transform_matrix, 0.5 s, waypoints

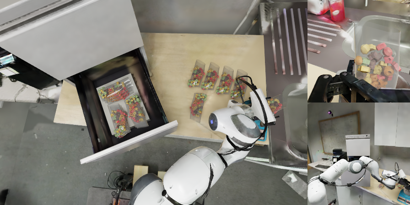R 621 -665 133, 25 -89 -39, -96 -27 -1, 88. Camera 438 -208 952, 24 12 -96, 3 -99 -11
matrix: 0.091 -0.963 0.253 0.621 -0.377 -0.269 -0.886 -0.665 0.922 -0.015 -0.388 0.133; gripper: 0.088

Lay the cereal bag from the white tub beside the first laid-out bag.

matrix: 0.094 -0.956 0.279 0.631 -0.380 -0.294 -0.877 -0.667 0.920 -0.023 -0.391 0.128
